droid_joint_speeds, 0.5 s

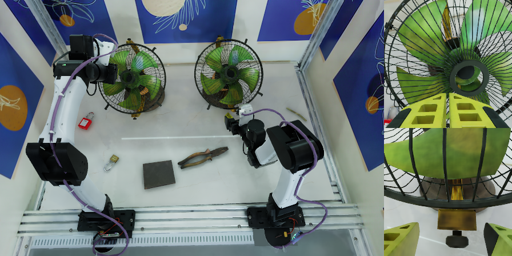R joints 16 104 22 70 1 1, 403 -193 89, 94 25 -22, 26 -97 0, 57. L joints -1 97 103 -53 10 11, 455 270 293, 66 -17 -73, -25 -97 0, 0. Camera -178 -13 962, 51 0 -86, -2 -100 -2

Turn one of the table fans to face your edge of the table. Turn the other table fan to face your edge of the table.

[0.00, -0.01, 0.00, -0.02, 0.01, 0.01, 0.37, 0.00, 0.00, 0.00, 0.00, 0.00, 0.00, 1.00]
